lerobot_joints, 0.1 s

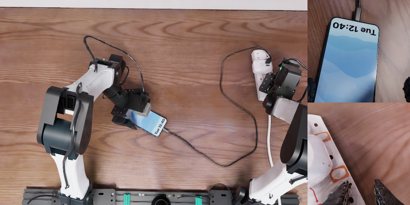R joints -18 109 48 19 9 2, 424 -422 44, 64 -38 -67, -44 -89 9, 23. L joints -14 118 74 -61 37 102, 279 82 46, -33 -52 -78, -91 39 13, 91. Camera 31 29 910, 33 0 -95, 1 -100 0
{"right_j1.pos": -17.6, "right_j2.pos": 109.4, "right_j3.pos": 48.1, "right_j4.pos": 18.6, "right_j5.pos": 8.7, "right_j6.pos": 1.5, "right_grip.pos": 25, "left_j1.pos": -14.3, "left_j2.pos": 117.8, "left_j3.pos": 74.3, "left_j4.pos": -61.0, "left_j5.pos": 37.2, "left_j6.pos": 101.7, "left_grip.pos": 99}

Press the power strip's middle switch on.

{"right_j1.pos": -17.1, "right_j2.pos": 111.5, "right_j3.pos": 50.8, "right_j4.pos": 19.6, "right_j5.pos": 8.3, "right_j6.pos": 1.2, "right_grip.pos": 26, "left_j1.pos": -11.7, "left_j2.pos": 109.8, "left_j3.pos": 76.4, "left_j4.pos": -68.5, "left_j5.pos": 39.8, "left_j6.pos": 107.1, "left_grip.pos": 100}
